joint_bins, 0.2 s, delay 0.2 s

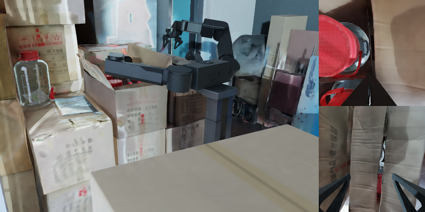R joints 53 143 -66 -74 -126 -38 70, 564 -268 1044, 37 14 -92, -10 -98 -19, 99. L joints 97 -30 -98 66 92 -69 -67, 495 112 845, -9 -29 -95, -96 28 0, 0. Camera -959 1178 1343, 70 -62 -34, -66 -75 0

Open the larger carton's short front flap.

136 130 115 134 138 120 136 253 128 126 128 132 127 130 128 0
